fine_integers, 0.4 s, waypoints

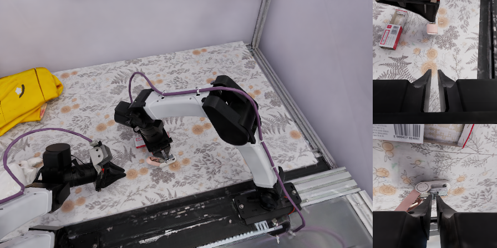R 226 -26 43, 13 -14 -98, 19 -97 16, 10. L 185 115 65, 19 -91 -36, -98 -21 1, 12. Camera -194 5 795, 56 -15 -81, -25 -97 0
22640,-2599,4306,29717,3058,1665,973,18525,11513,6540,16567,-13277,11246,1155

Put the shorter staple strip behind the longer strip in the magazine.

22895,-2750,3983,29715,3115,1676,232,18512,11512,6533,16570,-13288,11248,1102
